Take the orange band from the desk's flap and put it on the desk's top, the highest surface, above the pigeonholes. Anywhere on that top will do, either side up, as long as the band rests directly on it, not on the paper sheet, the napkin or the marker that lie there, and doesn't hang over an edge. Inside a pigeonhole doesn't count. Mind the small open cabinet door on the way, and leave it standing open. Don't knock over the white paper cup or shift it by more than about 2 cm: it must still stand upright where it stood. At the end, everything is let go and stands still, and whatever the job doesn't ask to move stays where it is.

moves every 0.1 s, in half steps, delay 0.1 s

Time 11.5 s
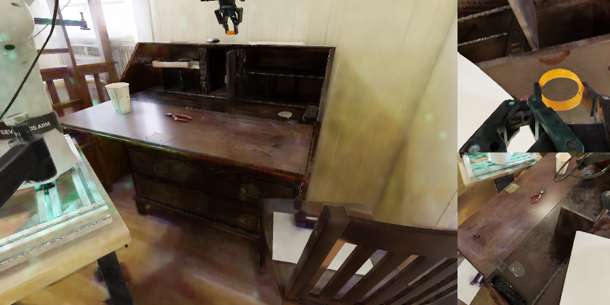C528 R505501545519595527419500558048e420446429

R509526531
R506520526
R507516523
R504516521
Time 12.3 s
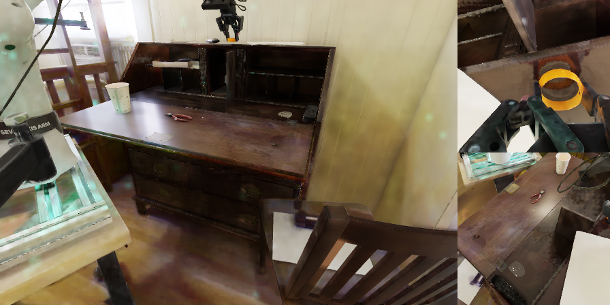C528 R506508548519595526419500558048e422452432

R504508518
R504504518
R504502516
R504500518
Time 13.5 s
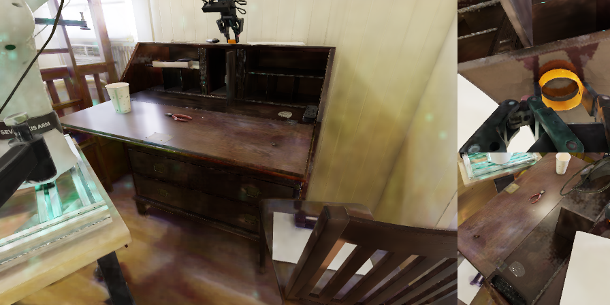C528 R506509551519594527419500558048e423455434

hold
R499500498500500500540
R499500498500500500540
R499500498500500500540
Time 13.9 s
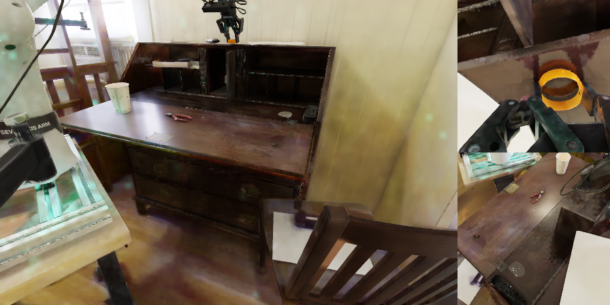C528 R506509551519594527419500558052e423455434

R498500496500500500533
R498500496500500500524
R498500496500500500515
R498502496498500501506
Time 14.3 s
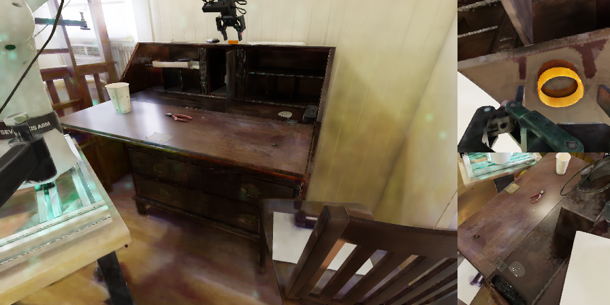C528 R506509551520594528419500558085e423455434

R497502495
R497502495
R497502495
R497502495
R498500496
R498498496
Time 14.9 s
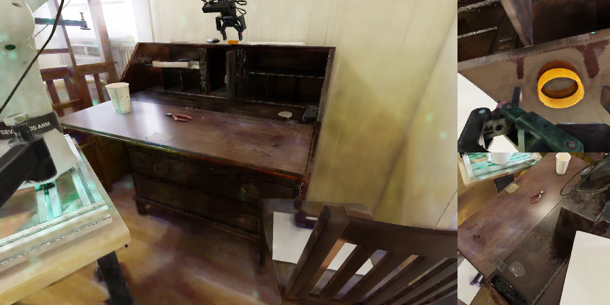C528 R506509551520594528419500558088e423454434

R498498496
R496482491
R492464488
R481432471
R470408459
R461404444
R452410435
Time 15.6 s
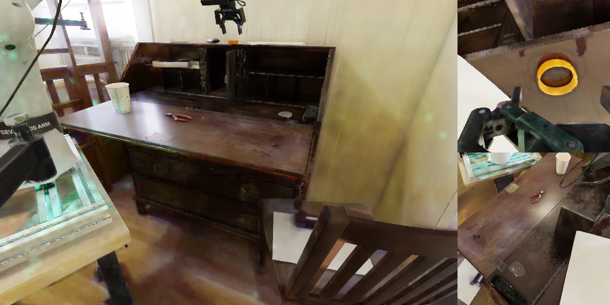C528 R505501549520594528419500558088e421450432

R453434436
R456456444
R466480459
R478496473
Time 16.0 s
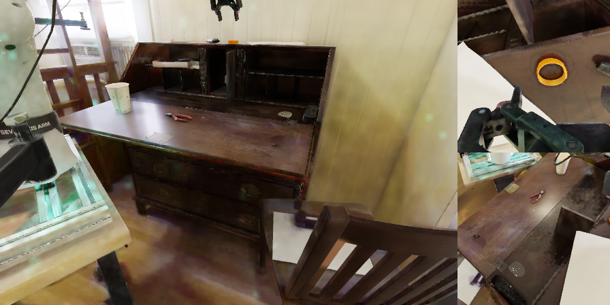C528 R501489542520594528419500558088e417439425

R486504485
R492506493
R495502498
R496498500
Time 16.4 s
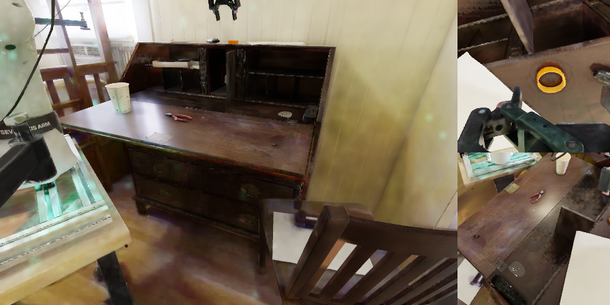C528 R499489539519595526419500558088e415436423

R496496502
R499494503
R501496502
hold
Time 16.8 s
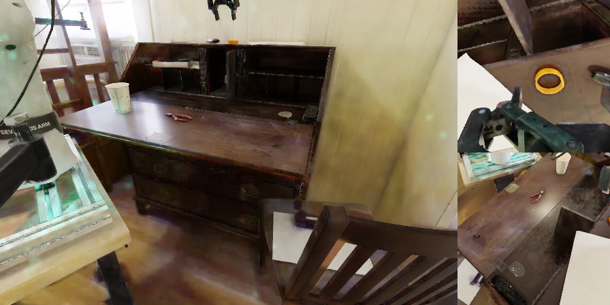C528 R498489539519595527419500558088e415435423

hold
hold
hold
hold
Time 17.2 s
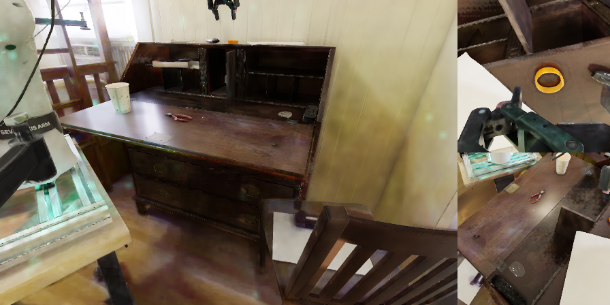C528 R498489539519594527419500558088e415435423

hold
hold
hold
hold
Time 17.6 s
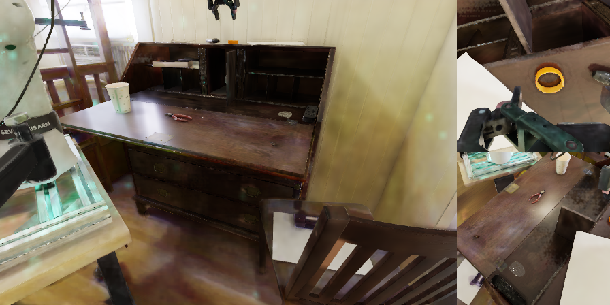C528 R498489539519594527419500558088e415435423

hold
hold
hold
hold
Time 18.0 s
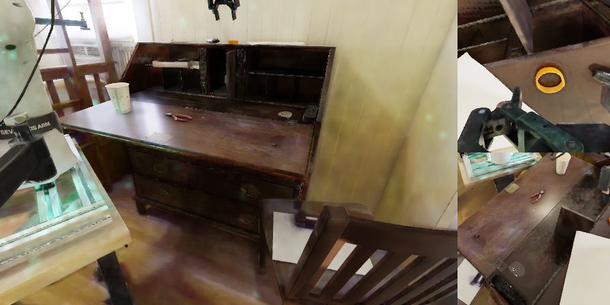C528 R498489539519594527419500558088e415435423

hold
hold
hold
hold
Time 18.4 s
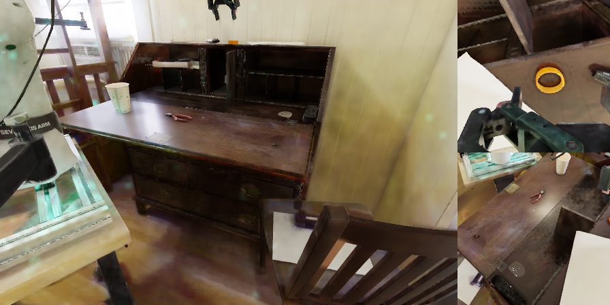C528 R498489539519594527419500558088e415435423

done
